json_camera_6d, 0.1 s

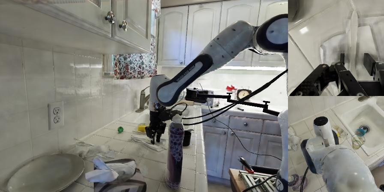R 60 238 782, -3 99 16, -75 8 -66, 33. Camera 575, 3 -99 -16
{"arm": {"position": [0.060, 0.238, 0.782], "rotation": [0.663, 0.138, -0.736, -0.748, 0.082, -0.659], "gripper": 0.033}}

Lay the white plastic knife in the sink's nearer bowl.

{"arm": {"position": [0.064, 0.249, 0.782], "rotation": [0.677, 0.136, -0.723, -0.735, 0.080, -0.673], "gripper": 0.034}}
